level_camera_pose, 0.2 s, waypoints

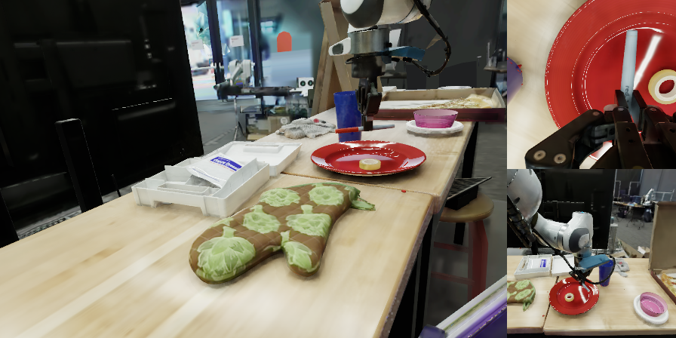R 261 182 780, 1 100 0, -4 0 -100, 11. Camera 270, -3 32 95, 100 9 0
R565545445501600500496500400011

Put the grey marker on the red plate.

R563552443500600499493499400000
